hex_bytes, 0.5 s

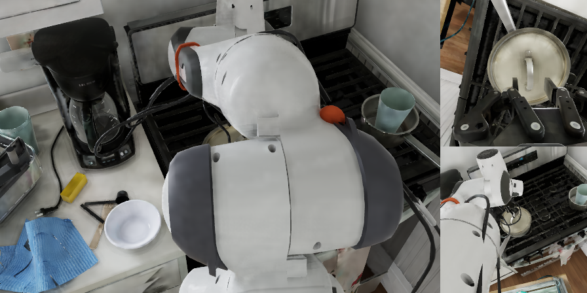R 37 733 695, 2 100 -2, -67 2 74, 44. Camera 969, -1 76 66, 100 1 0

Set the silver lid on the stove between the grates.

7557C58188008008007C9
